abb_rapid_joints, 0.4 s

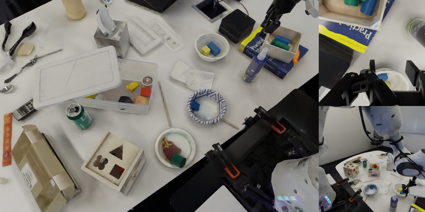R joints -56 32 11 -120 6 152 -86, 427 -392 182, 10 10 -99, -55 83 2, 50. Camera 171 345 830, 35 -29 -89, -64 -77 0
MoveAbsJ [-55.8,32.3,11.0,-120.2,5.7,152.5,-86.1], vmax, fine, tool0;
g_MoveTo 50.4;

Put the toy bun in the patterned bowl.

MoveAbsJ [-43.7,26.4,13.7,-126.3,1.0,149.8,-78.6], vmax, fine, tool0;
g_MoveTo 50.0;
